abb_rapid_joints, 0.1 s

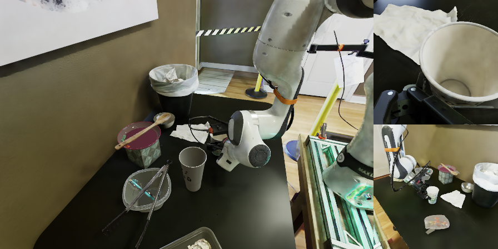R joints 14 31 -6 -141 -111 131 -8, 472 -83 61, 48 -67 -57, -82 -58 0, 87. Camera 359 558 645, 32 -74 -60, -93 -38 -2
MoveAbsJ [14.1,31.1,-6.0,-141.3,-111.4,130.9,-8.2], vmax, fine, tool0;
g_MoveTo 86.5;

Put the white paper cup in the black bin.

MoveAbsJ [13.7,31.0,-6.1,-141.3,-111.7,132.5,-8.2], vmax, fine, tool0;
g_MoveTo 80.2;
